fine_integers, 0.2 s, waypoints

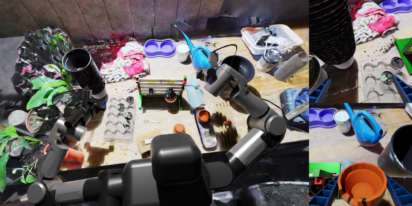R 506 -292 328, 60 -15 -78, -13 -99 9, 77. L 455 340 237, 78 -17 -60, -23 -97 -2, 101. Camera 19 30 1137, 39 -2 -92, -9 -100 -2
50551,-29171,32832,28494,-1429,9791,7728,45507,33988,23716,27156,-3230,13628,10100

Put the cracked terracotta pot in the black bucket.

52377,-34877,32890,28267,-2864,9678,3628,45509,33975,23729,27167,-3222,13616,10100
